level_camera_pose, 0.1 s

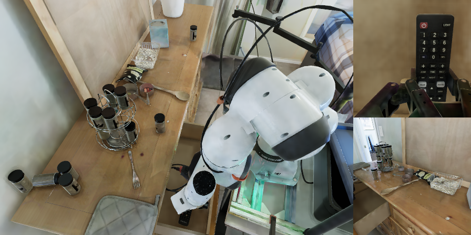R 50 973 328, -11 98 15, 95 14 -27, 43. Camera 1074, 0 77 64, 100 0 0
R513743332489598515595514473043

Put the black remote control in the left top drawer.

R510752334488598516595516472004
